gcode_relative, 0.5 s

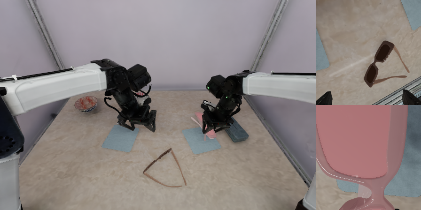R 324 -211 91, 0 22 -98, 20 -96 -21, 43. L 283 61 155, -1 -31 -95, -32 -90 30, 84. Camera -87 3 579, 76 0 -64, 0 -100 0

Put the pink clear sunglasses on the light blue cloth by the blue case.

T1 G91 G1 X-0.5 Y-6.8 Z-44.6 A-3.1 B-0.1 C0.7 S37.8
T2 G91 G1 X-7.0 Y-2.4 Z-1.3 A7.4 B-0.8 C-1.8 S89.9
